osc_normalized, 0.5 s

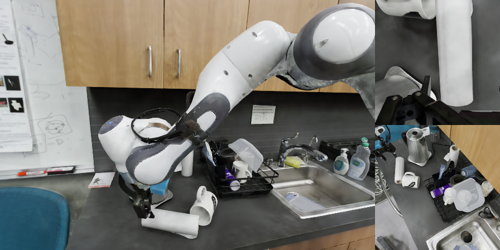R 554 278 125, 9 -41 -91, -62 69 -37, 88. Camera 65 506 549, 79 -55 -25, -56 -82 4

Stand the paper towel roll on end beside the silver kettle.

[0.015, 0.067, -0.087, -0.034, 0.022, 0.047, -0.99]
